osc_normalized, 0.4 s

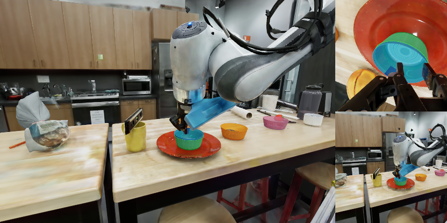R 427 203 104, 39 -41 -83, 23 91 -34, 34. Camera 45 582 299, 78 -58 -24, -60 -80 -1

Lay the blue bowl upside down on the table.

[-0.074, -0.118, 0.045, 0.139, -0.604, -0.448, 0.24]
